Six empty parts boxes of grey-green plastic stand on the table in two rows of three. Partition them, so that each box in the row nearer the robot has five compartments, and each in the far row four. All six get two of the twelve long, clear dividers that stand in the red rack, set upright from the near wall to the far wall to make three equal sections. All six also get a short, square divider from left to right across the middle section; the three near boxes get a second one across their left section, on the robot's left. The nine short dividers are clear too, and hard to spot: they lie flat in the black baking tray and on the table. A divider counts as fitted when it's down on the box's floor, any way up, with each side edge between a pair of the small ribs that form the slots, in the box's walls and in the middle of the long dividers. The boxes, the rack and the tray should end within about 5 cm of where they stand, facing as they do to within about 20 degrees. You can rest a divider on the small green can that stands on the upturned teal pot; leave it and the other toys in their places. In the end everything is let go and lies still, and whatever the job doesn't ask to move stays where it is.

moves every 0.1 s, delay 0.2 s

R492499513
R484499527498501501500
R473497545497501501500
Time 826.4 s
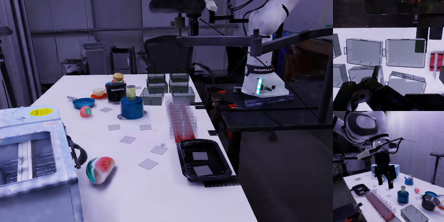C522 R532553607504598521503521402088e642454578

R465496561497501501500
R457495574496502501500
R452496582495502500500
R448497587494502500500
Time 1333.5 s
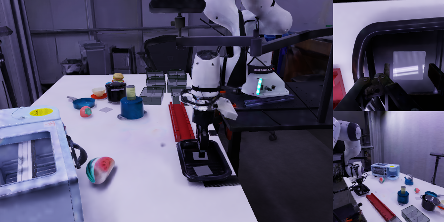C522 R527629465497600500500500400062e560479536

R500511495
R500510495
R500509494
R500509494
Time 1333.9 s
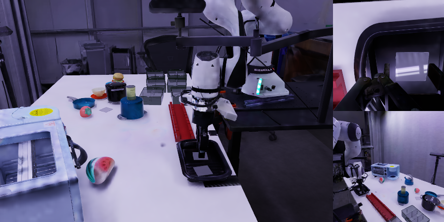C522 R527630466498600501500501400062e560480536

R500509494
R499508495
R498506495
R497503496
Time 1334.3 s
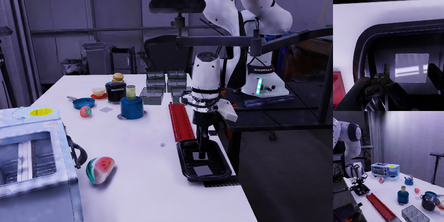C522 R527631465498600500500500400062e559480536

R497501496
R498500498
hold
hold
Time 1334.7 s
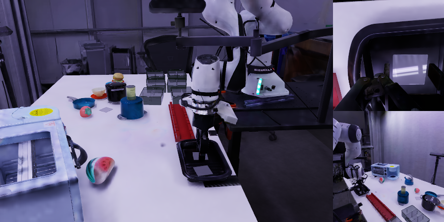C522 R527633464497600500500500400062e559482535

hold
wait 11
R501499501501500499474
R501499501501500499474
R501499501500500500477
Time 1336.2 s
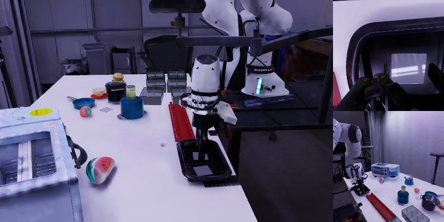C522 R527633464497600500500500400060e559482535

R502501501500500499485
R502501501500500499486
R502501501500500499486
R502501501
R502501501
R502501501
R502501501
R502501501
R502501501
R502501501
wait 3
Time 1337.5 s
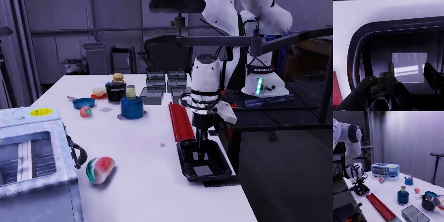C522 R527632464497600500500500400049e559482535

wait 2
R500496500
R500491500
R500482500
R499473500
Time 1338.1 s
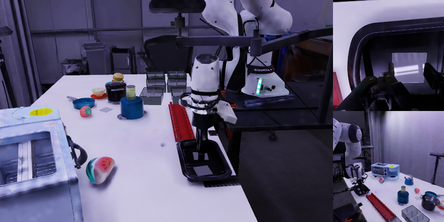C522 R527632464498600500499500400049e559481535

R495459504
R490446508500498502490
R478440523500497502490
R469439536499497503490
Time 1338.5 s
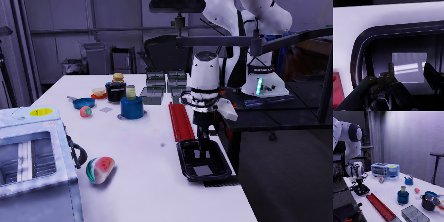C522 R528629464500600501499501400049e559479537

R458447553499496503490
R451455566499496503490
R447461573499495502490
R445463575499494502490
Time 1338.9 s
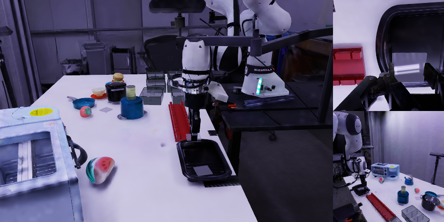C522 R519616474500600501502501400049e561471547

R445463574499493502490
R446463573499493502490
R446462571500493503490
R446463570500493503490
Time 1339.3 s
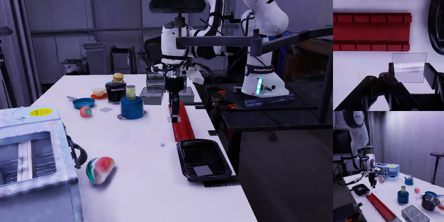C522 R502609498500600500508500400049e560465560

R445463569500493503490
R444463569499493503490
R441463568499493503490
R439464568500494503490
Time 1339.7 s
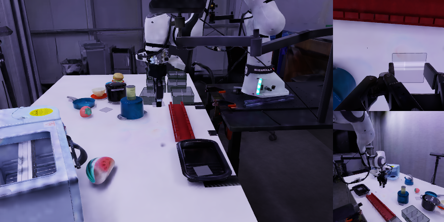C522 R487602521500600500514500401049e561462570

R441466563500495503490
R443468559500495502490
R448472552500496502490
R450476546500496502490
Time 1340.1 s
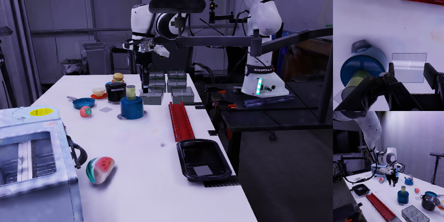C522 R472595542500600500520500402049e561461577

R457491535500497502490
R463504527500498502490
R472514515
R478518507
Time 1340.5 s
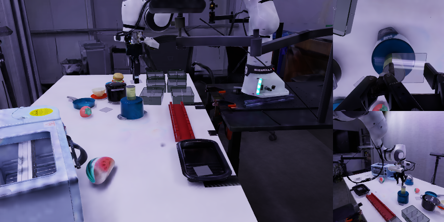C522 R462591557500600500523500403049e559462582

R480510503500499503490
R480502502501499505490
R479495503501499506490
R481495503501499505490
